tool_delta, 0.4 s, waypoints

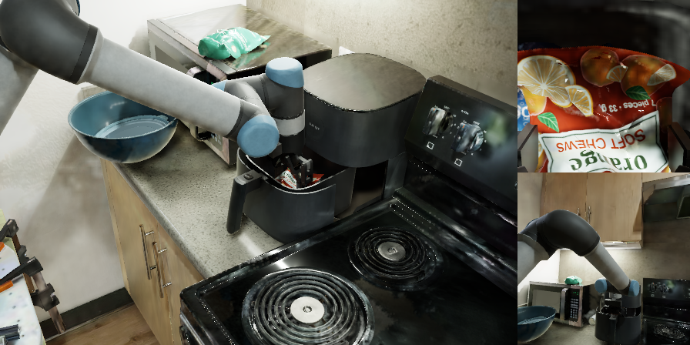R 75 712 1012, 7 100 5, -60 0 80, 71. Camera 787, 0 56 83, 100 0 0

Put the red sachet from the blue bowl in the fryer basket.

R503499506500501500514
